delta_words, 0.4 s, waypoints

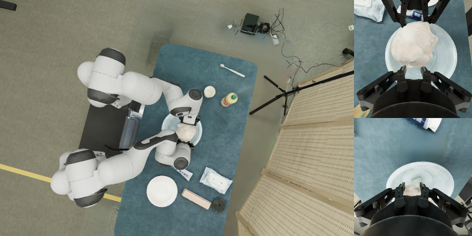R 42 1313 -55, 7 96 28, -97 0 24, 44. L 69 1312 68, -7 93 -36, -98 1 21, 44. Camera 1437, 0 100 7, 100 0 0

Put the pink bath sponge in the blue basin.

R right 9 down 56 away 17 tipaway 1 close 1 L right 5 down 59 near 13 cw 2 tipleft 1 open 1
